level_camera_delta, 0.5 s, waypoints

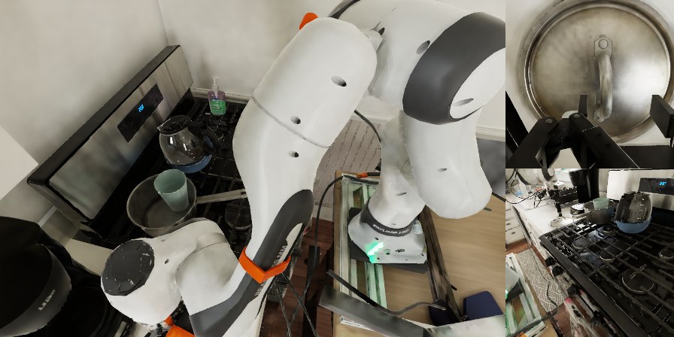R -166 664 114, -2 100 0, -53 -1 -85, 64. Camera 724, 0 75 66, 100 0 0

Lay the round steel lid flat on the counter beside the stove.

R516406557501500498524
